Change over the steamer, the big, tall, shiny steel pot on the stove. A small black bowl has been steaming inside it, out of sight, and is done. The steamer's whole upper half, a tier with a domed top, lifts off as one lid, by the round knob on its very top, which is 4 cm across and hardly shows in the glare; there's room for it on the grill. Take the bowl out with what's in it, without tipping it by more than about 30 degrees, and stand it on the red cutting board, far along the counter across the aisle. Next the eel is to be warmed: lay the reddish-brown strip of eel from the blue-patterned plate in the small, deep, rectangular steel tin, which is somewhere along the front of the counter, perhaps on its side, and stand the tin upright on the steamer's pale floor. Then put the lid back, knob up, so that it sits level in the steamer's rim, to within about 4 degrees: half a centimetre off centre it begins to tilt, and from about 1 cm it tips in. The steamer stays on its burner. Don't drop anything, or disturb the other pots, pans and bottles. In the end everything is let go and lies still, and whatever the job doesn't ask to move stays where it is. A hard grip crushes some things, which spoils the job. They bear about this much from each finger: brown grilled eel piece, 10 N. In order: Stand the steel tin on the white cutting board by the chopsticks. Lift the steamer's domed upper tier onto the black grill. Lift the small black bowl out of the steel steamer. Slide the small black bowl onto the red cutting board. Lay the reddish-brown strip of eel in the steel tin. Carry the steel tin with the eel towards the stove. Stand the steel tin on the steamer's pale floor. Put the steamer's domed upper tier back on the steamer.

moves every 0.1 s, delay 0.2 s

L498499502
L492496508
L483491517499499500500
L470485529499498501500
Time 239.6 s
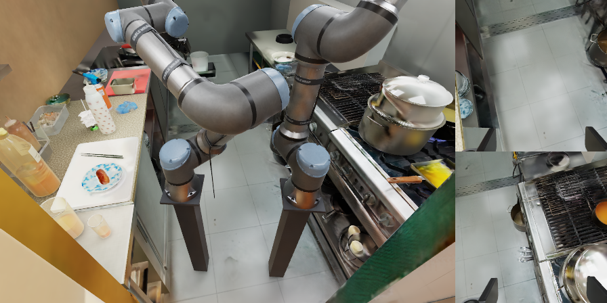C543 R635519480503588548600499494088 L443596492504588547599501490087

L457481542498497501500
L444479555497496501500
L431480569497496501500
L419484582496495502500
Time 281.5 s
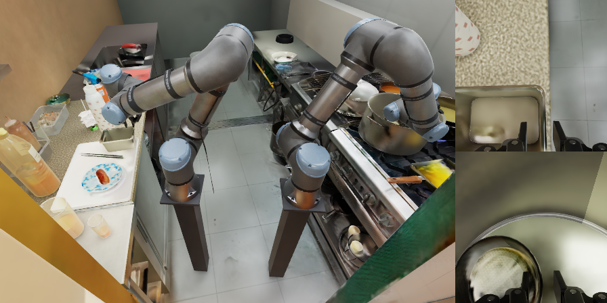C543 R722684480531588535534524409016 L381662465484595528598511519029

R500499501500500499494
R500499500500500499494
R500499500500500500494
hold
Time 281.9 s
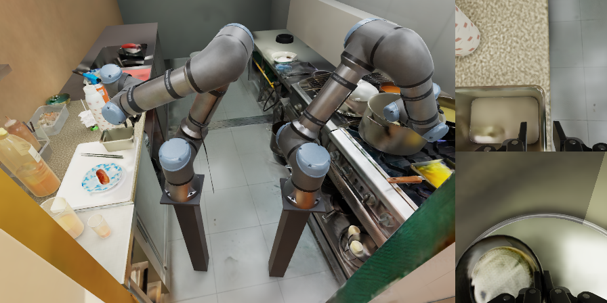C543 R722684480532588535534524409006 L381662465484595528598511519029

hold
hold
hold
R500497500
R500495500
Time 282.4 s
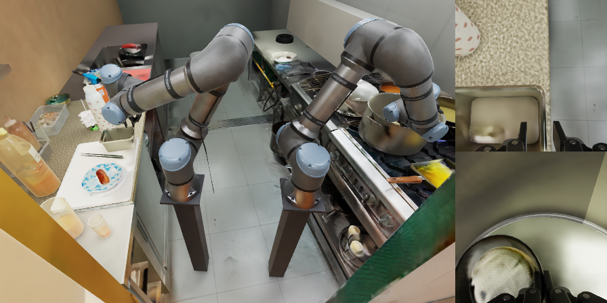C543 R722684480532588535534524409006 L381662465484595528598511519029

R501494500
R501493500
R501493500
R501493500
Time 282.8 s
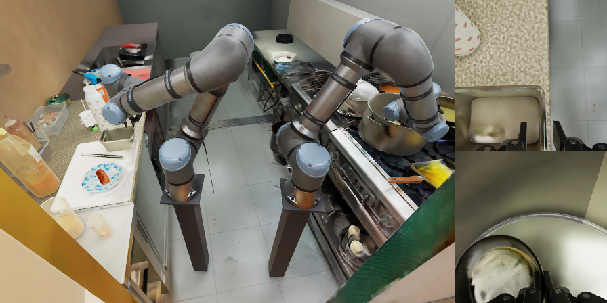C543 R722684480531588535534524409006 L381662465484595528598511519029

R501494500
R501494500
R501495500
R501495500
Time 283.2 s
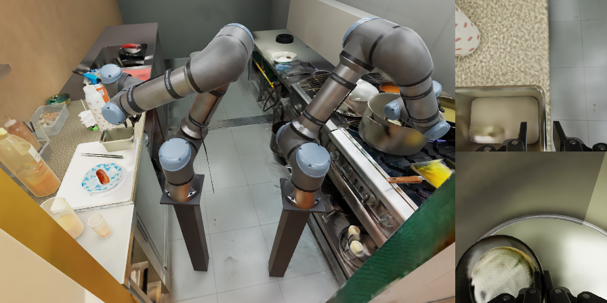C543 R722682480531588535534524409006 L381662465484595528598511519029

R501495500
R501495500
R501495500
R501495500
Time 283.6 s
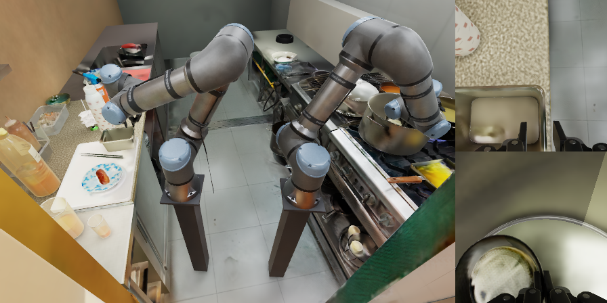C543 R722681480531588535534524409006 L381662465484595528598511519029

R501495500
R501495500
R501495500
R501496500
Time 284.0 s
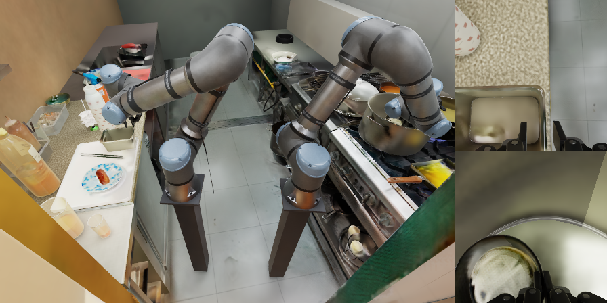C543 R722680480531588535534524409006 L381662465484595528598511519029

R501497500
hold
hold
hold
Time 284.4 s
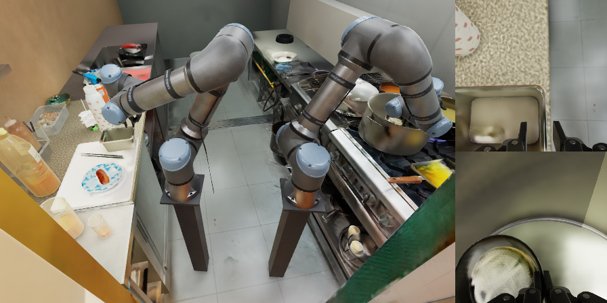C543 R722679480531588535534524409006 L381662465484595528598511519029

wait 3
R501495501500499500494
R504481501500496500494
R508460502499492500494
R510436501499488500494
R509414501499485500494
R505399499500483500494
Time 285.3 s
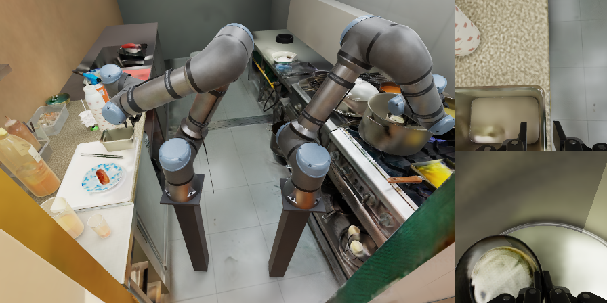C543 R724673480530588536538524411006 L381662465484595528598511519029

R499394498500483500494
R494401497501484500494
R492421497501487500494
R493446497500491500494
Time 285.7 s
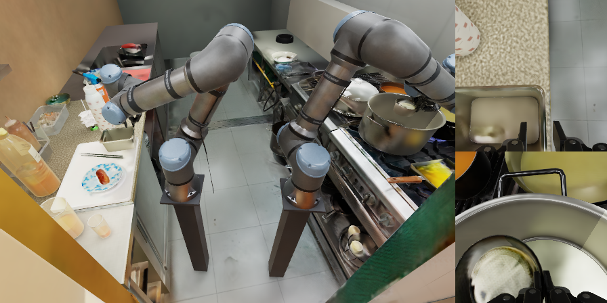C543 R725653480526588539549523416006 L381662465484595528598511519029

R495468498500495500494
R497484499
R498493500
R499497500
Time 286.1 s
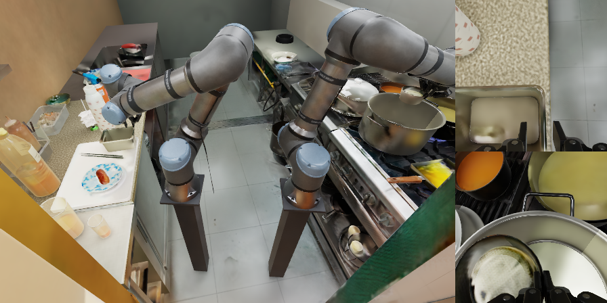C543 R724637480522588542556523420006 L381662465484595528598511519029

hold
hold
hold
hold
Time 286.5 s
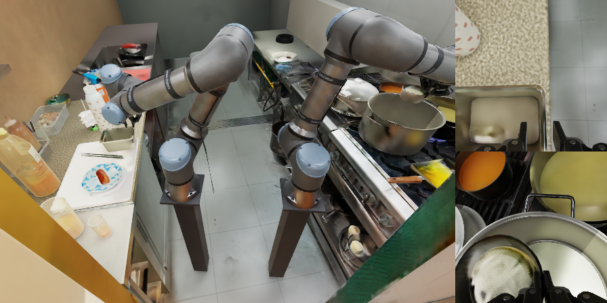C543 R723636480522588542556523421006 L381662465484595528598511519029

hold
L501498504
L503494514501502499500
L507486530503504498500
L513477550504508497500
L523469571505511495500
L535461591506514494500
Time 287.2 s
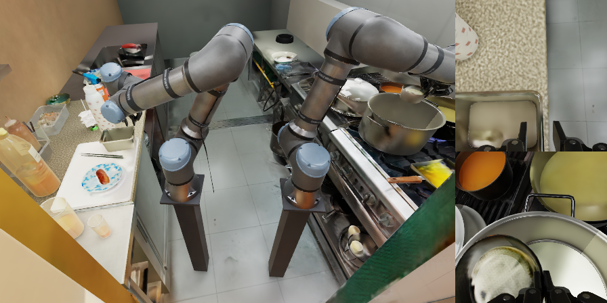C543 R723636480522588542556523421006 L382660469485594530598510517029

L551456608507516492500
L544464587505513493500
L559462595505514492500
L576460602505516490500
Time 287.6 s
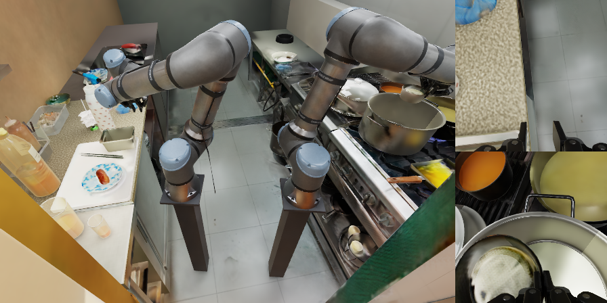C543 R724636480522588542556523421006 L391651491494593536600504506029

L564468582504513492500
L584465590503514490500
L602464593502516489500
L586472573501513491500
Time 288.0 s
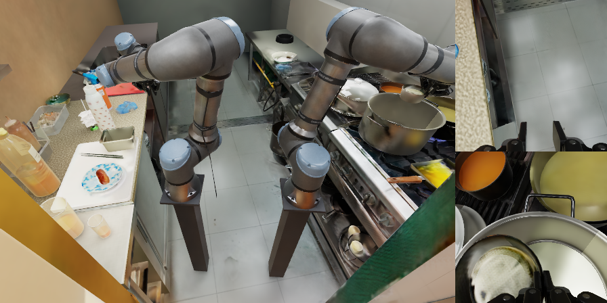C543 R723636480522588542556523421006 L407643513505592539600497494029

L604470575501514490500
L618470572500515490500
L597477555500512492500
L609476553499513491500
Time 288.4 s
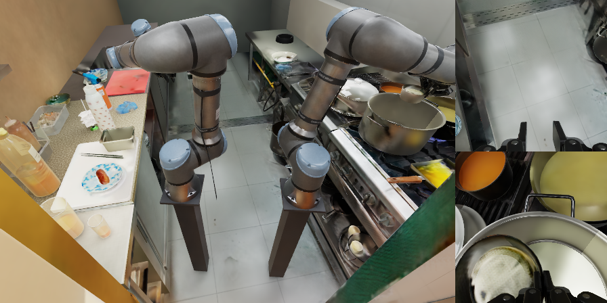C543 R723636480522588542556523421006 L427636530516591539598490484029

L612478546499513491500
L614479540498512491500
L606481532498511492500
L584486522498509494500
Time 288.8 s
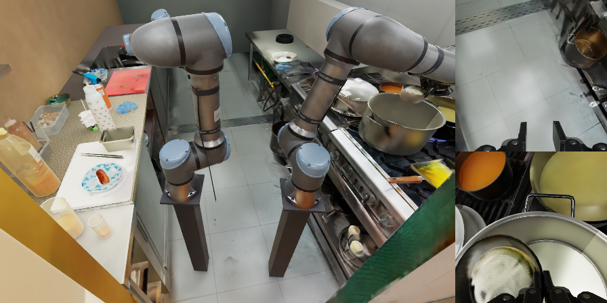C543 R723636480522588542556523421006 L456629544528589536594482472029

L556491513498506496500
L533495507499503498500
L517497504
L508499502
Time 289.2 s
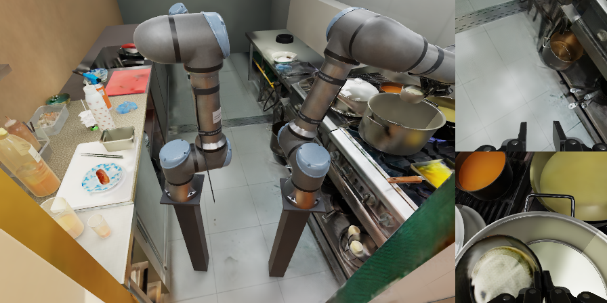C543 R723636480522588542556524421006 L474626549534588532591477466029

L504499501
L502500501
hold
hold
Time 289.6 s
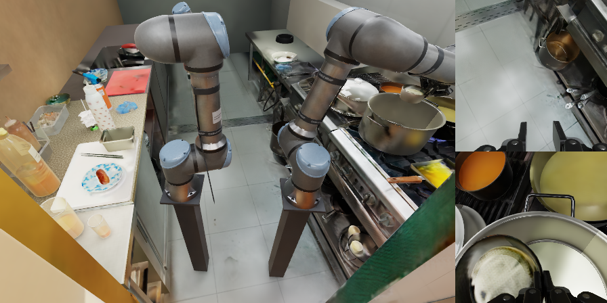C543 R723636480522588542556524421006 L477626549535588532591476465029

hold
R497500504
R489500517500498500494
R476500536500495500494
R459500559500491500494
R439500582500487500494
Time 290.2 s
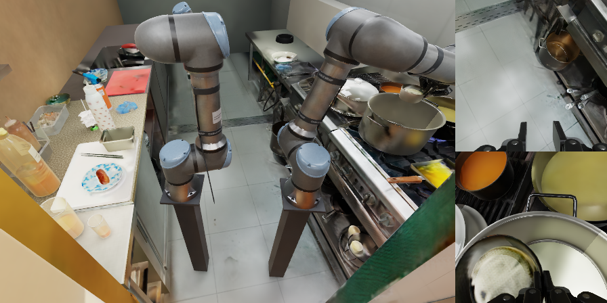C543 R722636482522588542557524421006 L478626550535588532591476465029

R417500602499484500494
R429500583499487500494
R411499593499485500494
R390499602499482500494
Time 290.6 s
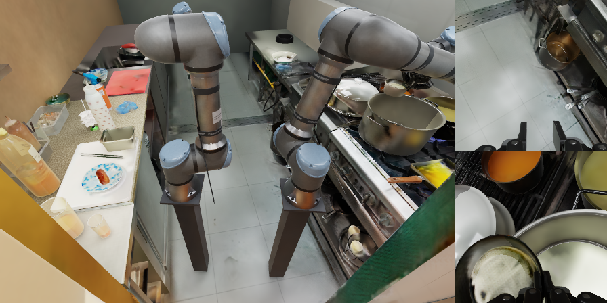C543 R710636499517588544564524427006 L478626550535588532591476465029

R408499582500485500494
R383499592500482500494
R411499566500487500494
R382499577500483500494
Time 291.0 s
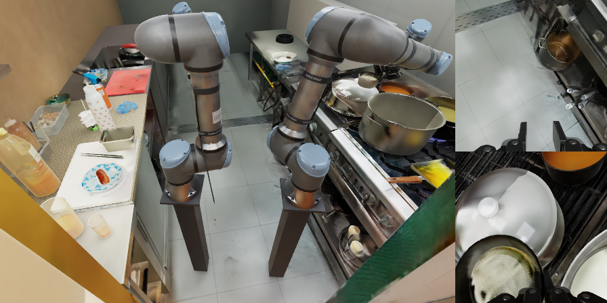C543 R685636524510589545574523437006 L477626550535588532591476465029

R408499557500487500494
R375499567500483500494
R402498549500487500494
R367498556500483499494
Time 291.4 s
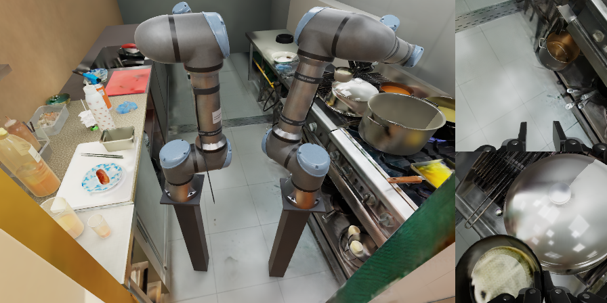C543 R660637542504589546581523447006 L477626550535588532591476465029

R396498541500487499494
R361498544500482499494
R392498532500486500494
R358498532500482500494
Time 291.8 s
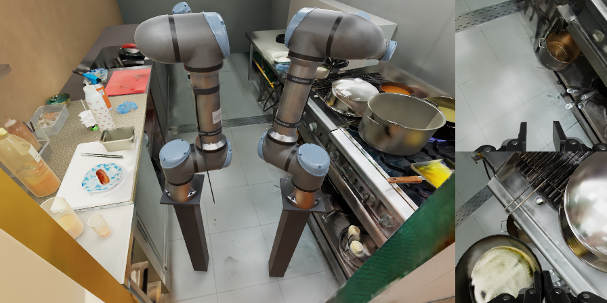C543 R635636553499589546587523456006 L478626550535588532591476465029

R390498522500487500494
R358498519501483500494
R391499512501487500494
R361498507501484500494
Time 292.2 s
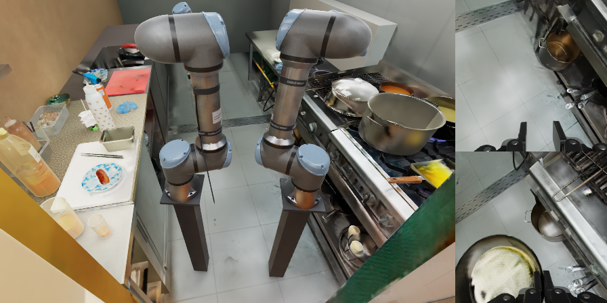C543 R602636562493589545592523470006 L478626550535588532591476465029

R394499503501487500494
R368498496500484500494
R400498494500488500494
R377498486500485500494
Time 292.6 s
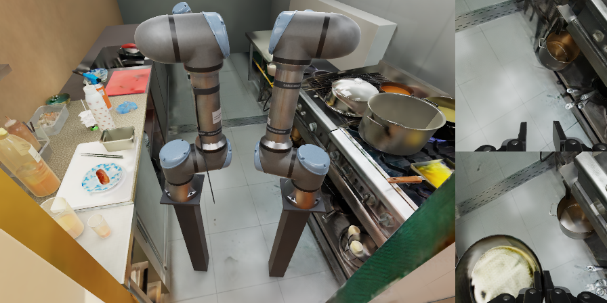C543 R575636564488589545595523480006 L478626550535588532591476465029

R364498477501484500494
R389498479501487500494
R383498472501486500494
R387498468501486500494
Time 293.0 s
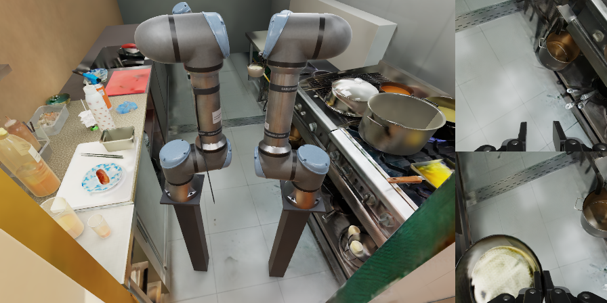C543 R546636562482589543597523492006 L478626550535588532591476465029

R391498465501486500494
R404498466501488500494
R427498472501491500494
R453498481500494500494
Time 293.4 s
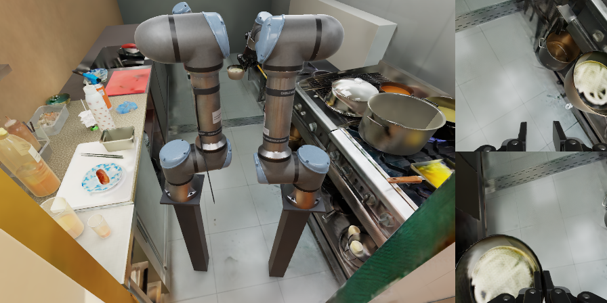C543 R515636555477588541597524505006 L478626550535588532591476465029

R473498488500497500494
R487498494
R494498497
R497498499
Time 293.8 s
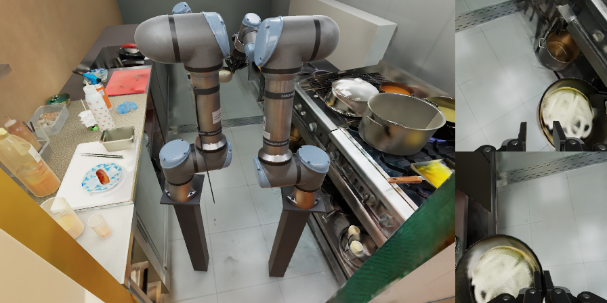C543 R504636550475588539597524510006 L478626550535588532591476465029

R499498500
R500498500
hold
hold
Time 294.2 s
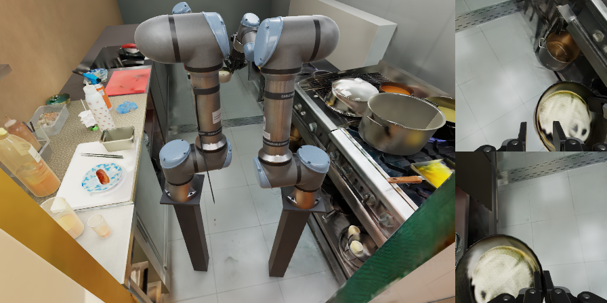C543 R503636550475588539597524510006 L478626550535588532591476465029

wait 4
L501503501
L502507502501500500500
L503510503
L504513503502500500500
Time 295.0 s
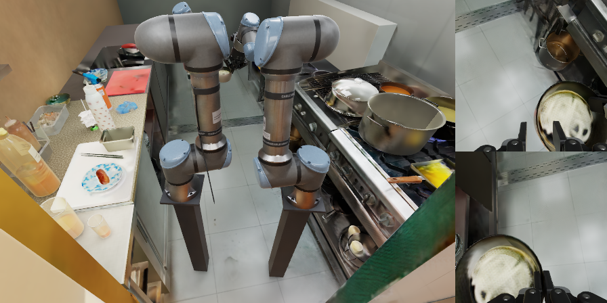C543 R503635550475588540597523510006 L478626550535588532591476465029

L504513503
L504512503
L504511503502501500500
L504511503
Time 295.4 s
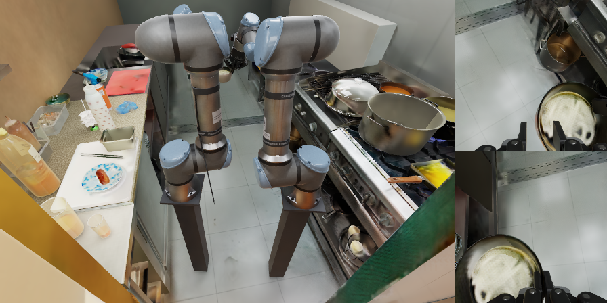C543 R504635550475588540597523510006 L478629551535588534591477465029

L504510502
L503510502
L503509502501500500500
L503508502
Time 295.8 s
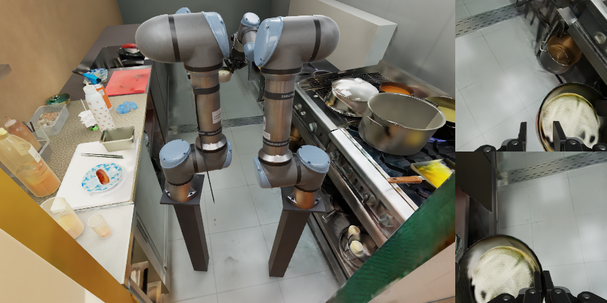C543 R504635550475588540597523510006 L479631551535587535591478464029

L503508502
L502507501
L502507501
L502506501501500500500
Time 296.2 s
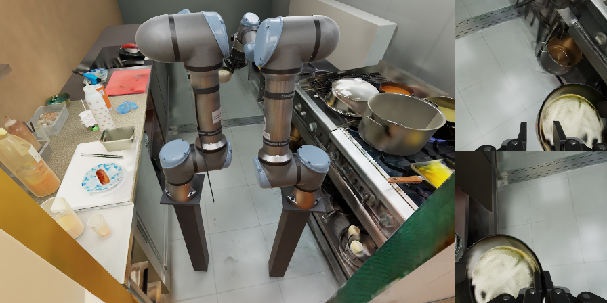C543 R504635550475588540597523510006 L480632552535587535591478464029

L502506501
L502506501
L502506501
L502506501
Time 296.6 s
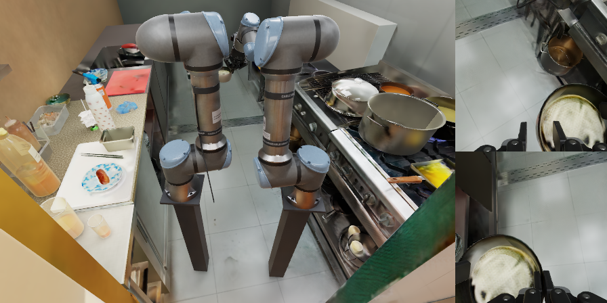C543 R504635550475588540597523510006 L480633552535587536591479464029

L502505501
L502505501
L502505501
L502506501
